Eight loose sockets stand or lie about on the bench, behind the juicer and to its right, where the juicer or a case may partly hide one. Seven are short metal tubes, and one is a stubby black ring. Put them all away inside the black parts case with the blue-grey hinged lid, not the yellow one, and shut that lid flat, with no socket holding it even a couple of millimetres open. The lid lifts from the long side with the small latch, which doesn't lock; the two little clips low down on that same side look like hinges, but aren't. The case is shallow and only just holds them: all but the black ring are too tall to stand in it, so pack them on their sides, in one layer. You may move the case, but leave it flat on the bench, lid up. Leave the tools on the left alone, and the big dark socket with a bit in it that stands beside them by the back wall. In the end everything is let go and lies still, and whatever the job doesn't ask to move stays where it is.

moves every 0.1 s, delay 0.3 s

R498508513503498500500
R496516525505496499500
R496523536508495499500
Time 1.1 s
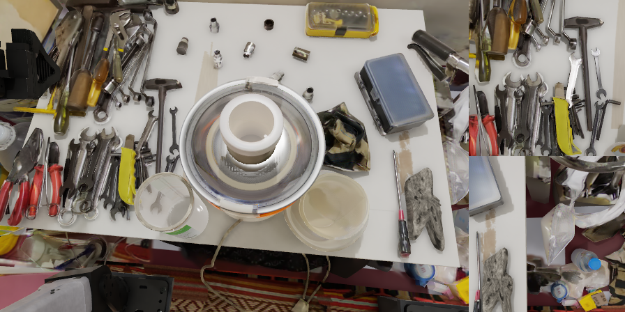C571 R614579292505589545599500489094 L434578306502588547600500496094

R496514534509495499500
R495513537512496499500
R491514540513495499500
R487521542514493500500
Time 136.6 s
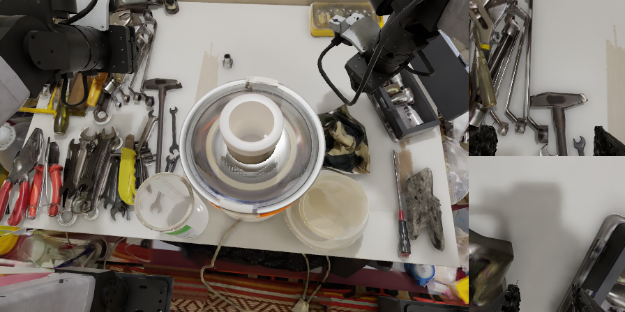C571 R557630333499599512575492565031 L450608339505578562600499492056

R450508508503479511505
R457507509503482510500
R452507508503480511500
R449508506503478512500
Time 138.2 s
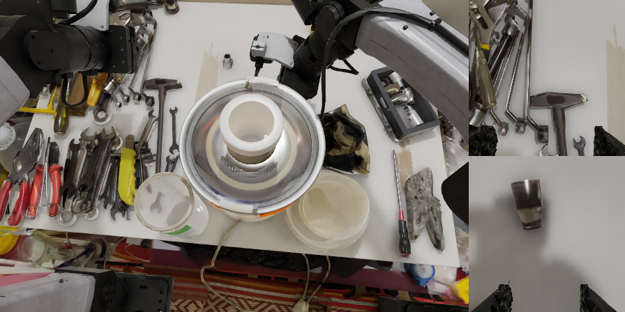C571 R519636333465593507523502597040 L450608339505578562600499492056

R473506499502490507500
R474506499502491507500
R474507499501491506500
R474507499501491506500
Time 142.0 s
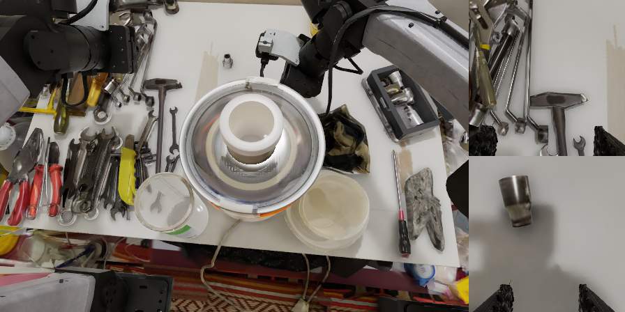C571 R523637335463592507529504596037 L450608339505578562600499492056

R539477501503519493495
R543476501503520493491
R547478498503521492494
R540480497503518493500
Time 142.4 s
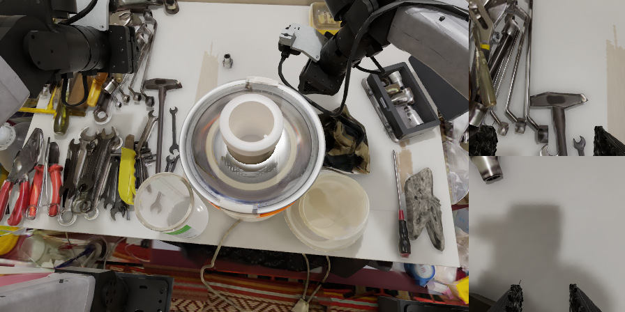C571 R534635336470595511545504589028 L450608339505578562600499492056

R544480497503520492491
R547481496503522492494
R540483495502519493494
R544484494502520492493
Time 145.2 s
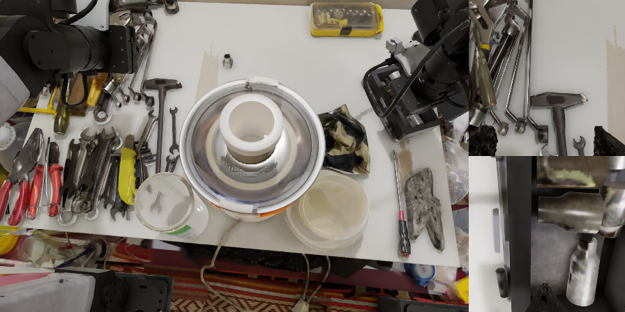C571 R582641324509599504594490533000 L450608339505578562600499492056

R510487497504503496500
R507492498503502497500
R504498499
R501502500
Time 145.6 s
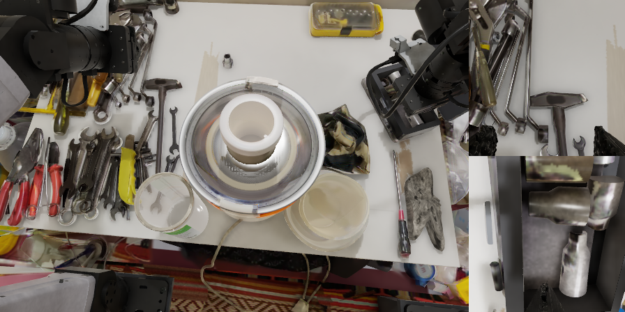C571 R584638323511599506594487532000 L450608339505578562600499492056

R500503500
R499502500
R499502500
hold
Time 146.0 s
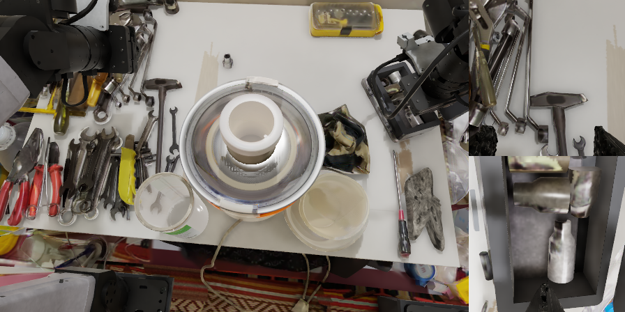C571 R586636323514599508594484530000 L450608339505578562600499492056

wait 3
R498508503
R497516505
R497522504
R497528502
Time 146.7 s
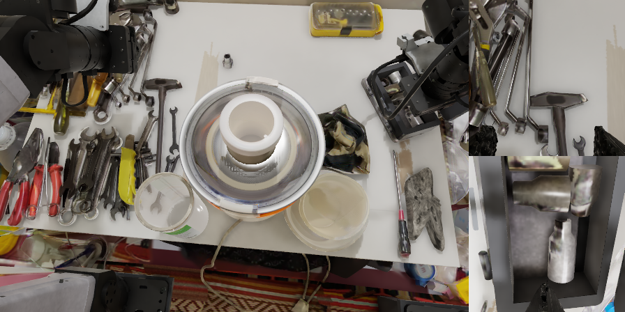C571 R586637323514599508594484530000 L450608339505578562600499492056

R498530500
R499531499
R499527500
R499524500
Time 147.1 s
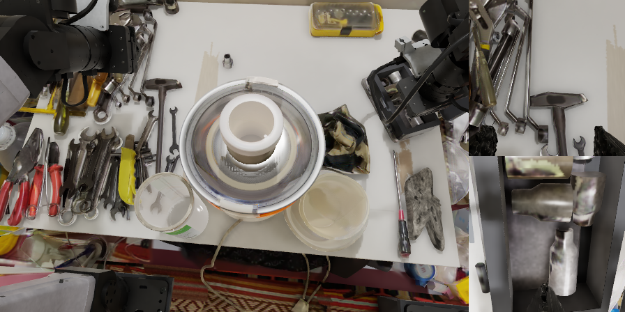C571 R586640323514599509594484529000 L450608339505578562600499492056

R501519501
R503517500
R505514501
R507513501497500500500
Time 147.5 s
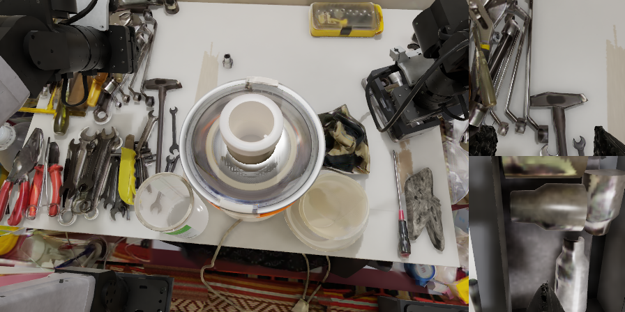C571 R586645323514599510594484529000 L450608339505578562600499492056

R507513501496499500500
R506513500496499500500
R505511501497498500500
R503510501497498500500
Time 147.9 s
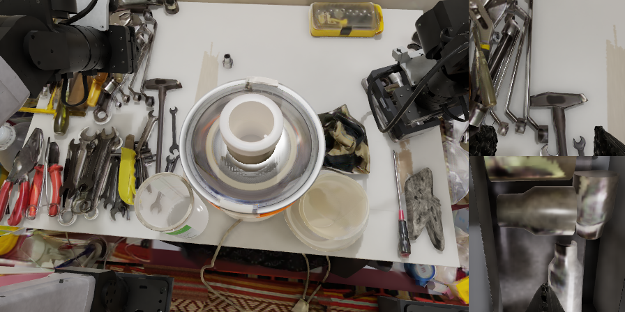C571 R587646323514598510595484528000 L450608339505578562600499492056

R502509501497497500500
R501509501497497500500
R500509501497497500500
R500509501497498500500
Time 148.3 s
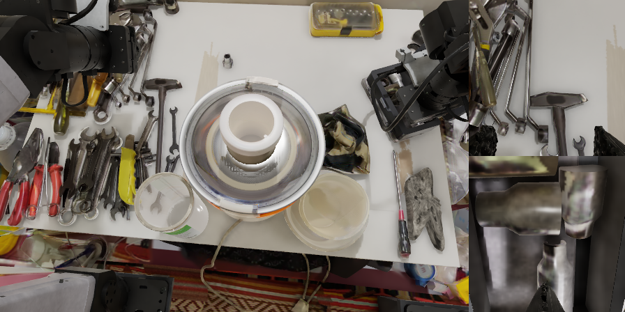C571 R589646323514599509595484527000 L450608339505578562600499492056

R500509501497498500500
R500508501
R500504502
R499499503
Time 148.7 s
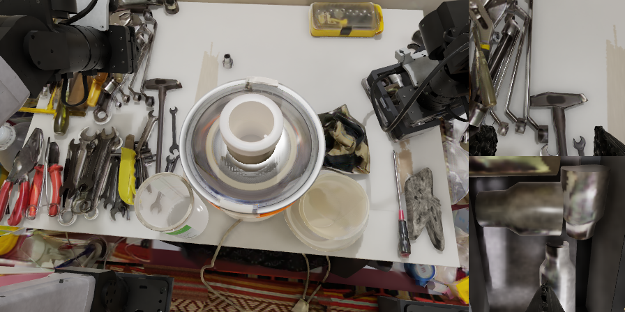C571 R589647323514599509595484528000 L450608339505578562600499492056

R499496504
R499497503
R499499501
hold
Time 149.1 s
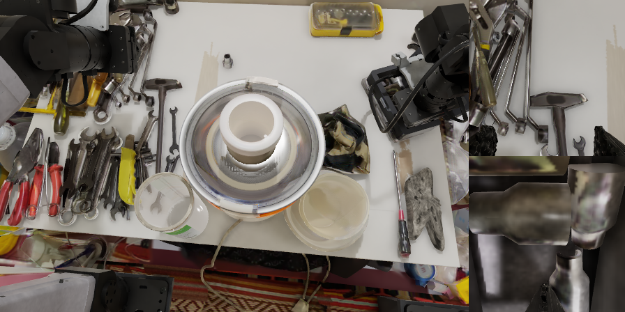C571 R589649323514599507594484530000 L450608339505578562600499492056

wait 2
R501500500
R502500501
R503500501
R503499501
R502500501
hold
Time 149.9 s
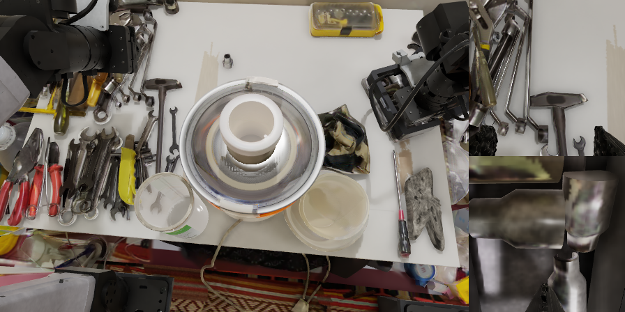C571 R589649324514599507594484529000 L450608339505578562600499492056

R496495501
R491489501
R489474501
R488462497
R479459497499496502500
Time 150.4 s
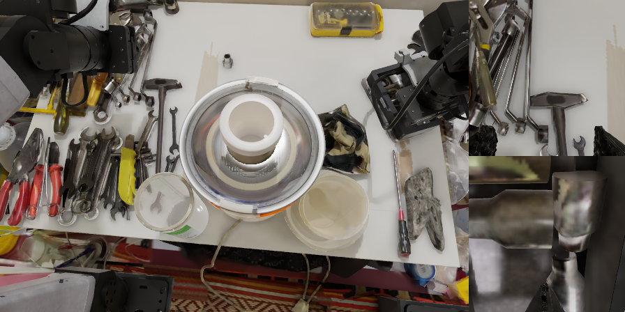C571 R590648325514599508594484529000 L450608339505578562600499492056

R469460497499491504500
R461469498499486506500
R456476501500482508500
R464485498499484507500
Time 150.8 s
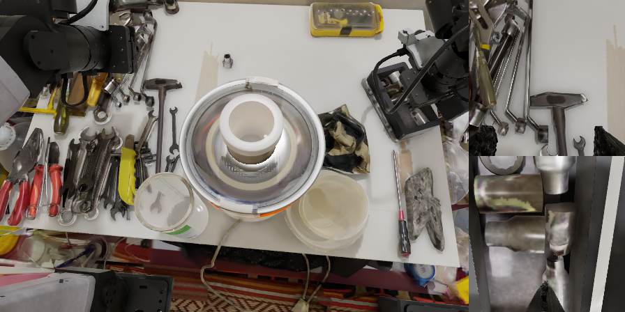C571 R587639330513598513594483530000 L450608339505578562600499492056

R462493499498483508506
R458497501498481508506
R463500501498483507505
R458503500497481507510
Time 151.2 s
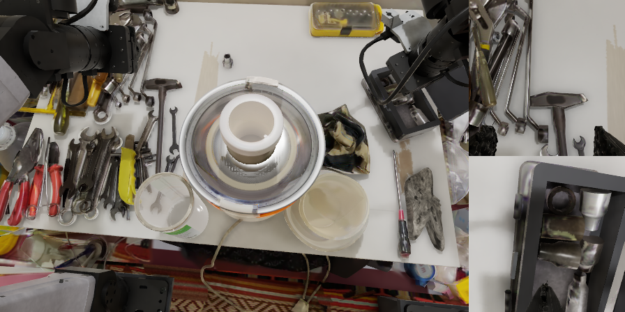C571 R576631333506598519589487543000 L450608339505578562600499492056

R455504500498480508510
R461503500498483507505
R457504498498481508509
R453504499499479508509
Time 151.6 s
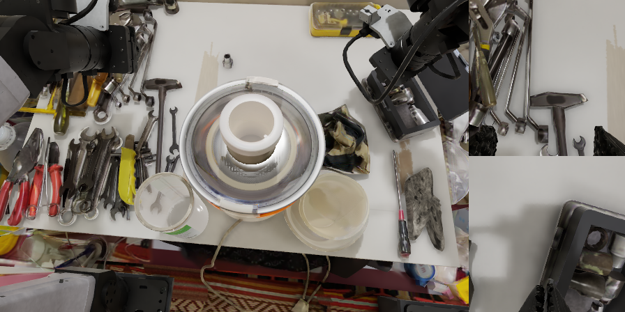C571 R566630336497598520582491557008 L450608339505578562600499492056

R459504499499482507505
R455506497499481508508
R453506496499480508508
R459505496499482507500
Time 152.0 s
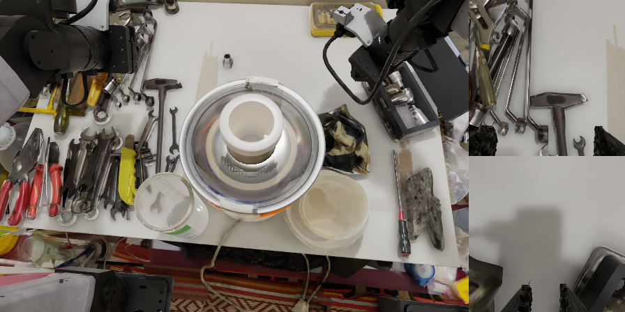C571 R556630338488597520571494570018 L450608339505578562600499492056

R455505495499481508509
R452505494499479509509
R458505494499482508500
R455507490499481508506
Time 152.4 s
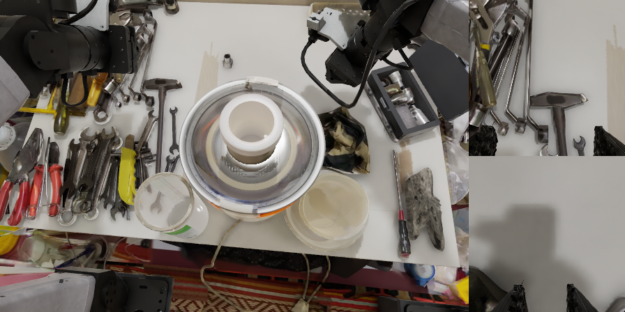C571 R545632339481596518559497581028 L450608339505578562600499492056

R452507488499479508506
R458505490499482508500
R456506489500481509500
R459507486499482508500
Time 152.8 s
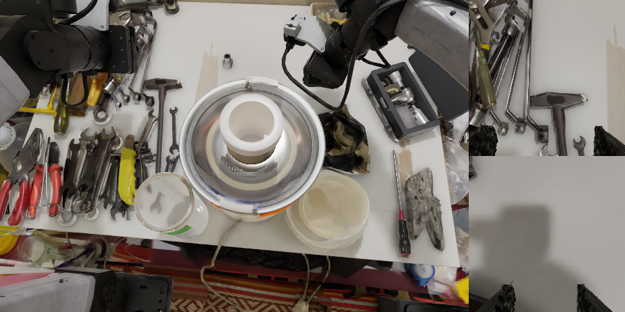C571 R534633339472595516545498590038 L450608339505578562600499492056

R459507488500482508500
R467505490499486507500
R470504489499488507500
R474503490499489506500
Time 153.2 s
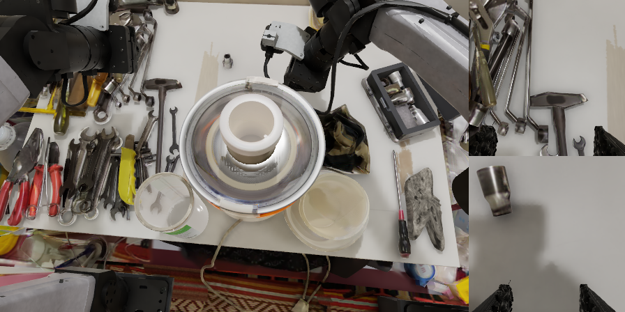C571 R523635337465593512530499596039 L450608339505578562600499492056

R475503489499490506500
R475504489499490506500
R477505488498491506500
R478505491498492506500
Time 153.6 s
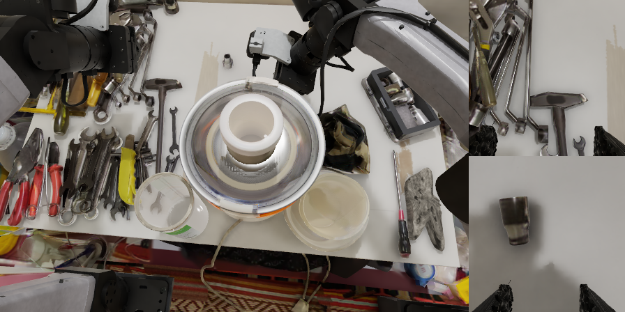C571 R517636336461592510520498598039 L450608339505578562600499492056

R478504492499492505500
R478502492499492505500
R479502491499493505500
R483502490498494505500
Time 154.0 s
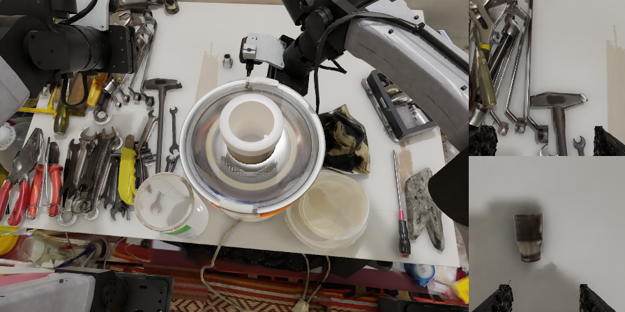C571 R514637335459591507514499599039 L450608339505578562600499492056

R486503490497495504500
R488503492498496504500
R489503492498497503500
R489503492497497503500
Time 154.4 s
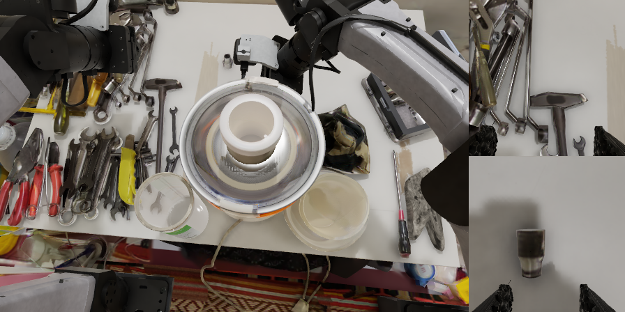C571 R511637335457590507510498599039 L450608339505578562600499492056

R489503492497497503500
R490503493498497503500
R493502495499498502500
R497500498
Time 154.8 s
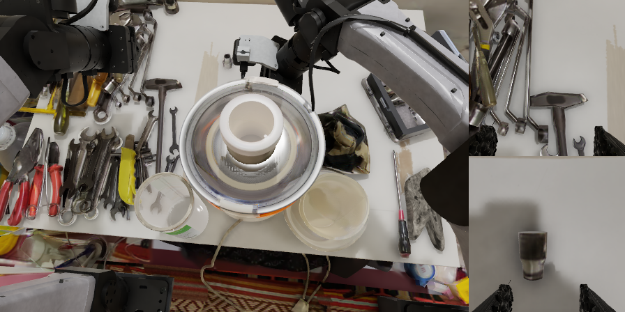C571 R510637334456590506509498600039 L450608339505578562600499492056

hold
hold
R502501500
R502502500
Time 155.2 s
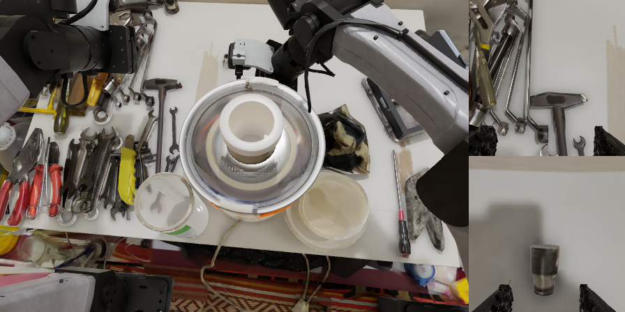C571 R508637333454589503507500600039 L450608339505578562600499492056

hold
R501498501
R501497501
R501497501
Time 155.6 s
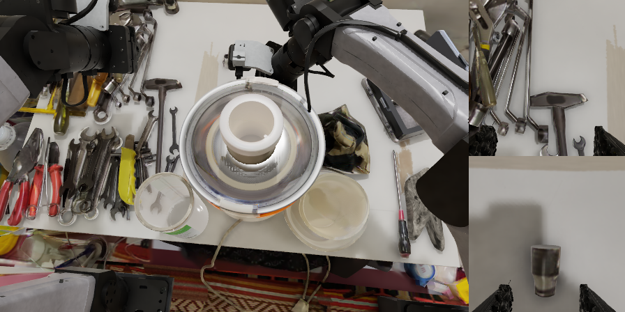C571 R508638333454589503507500600039 L450608339505578562600499492056

R501498501
R501498501
R497507501
R494514501
R494517501
R493519501
R492520500
